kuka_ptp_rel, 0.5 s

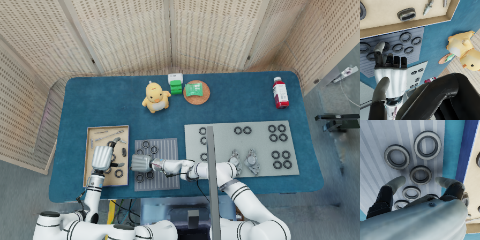R joints 102 -122 6 -44 -77 25 -15, 316 226 27, 21 -1 -98, 10 99 1, 55, tips 24 92 124, 19 137 143, -2 80 88, -16 86 79, -35 85 78. L joints -13 -69 -3 -95 87 81 5, 360 317 178, 40 -61 -68, 90 12 42, 102, tips -9 63 143, -4 154 153, 10 74 84, 22 85 73, 39 88 65. Camera 58 49 1342, 36 -2 -93, -4 -100 0

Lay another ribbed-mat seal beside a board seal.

R: PTP_REL {A1 0.40, A2 -2.22, A3 -1.38, A4 3.84, A5 -2.59, A6 0.28, A7 3.89}
R: GRIP(38.3)
R: SET_thumb({thumb_x -0.4, thumb_y 2.4, thumb_z -3.2})
R: SET_index({index_x -0.7, index_y -5.2, index_z -0.7})
L: GRIP(102.0)
